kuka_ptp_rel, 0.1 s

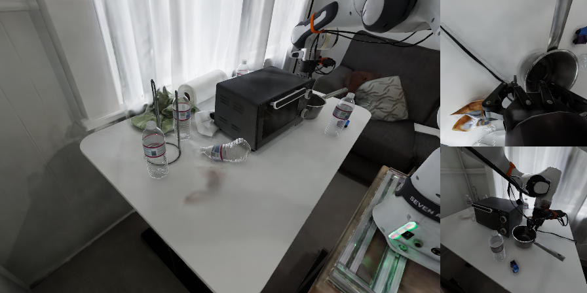R joints -34 55 -7 -69 6 115 -99, 552 -453 67, -14 9 -99, -84 52 16, 46. Camera 135 572 530, 52 -57 -63, -69 -72 7

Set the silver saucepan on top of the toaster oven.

PTP_REL {A1 -0.01, A2 0.03, A3 0.01, A4 0.01, A5 0.03, A6 0.01, A7 0.07}
GRIP(41.4)
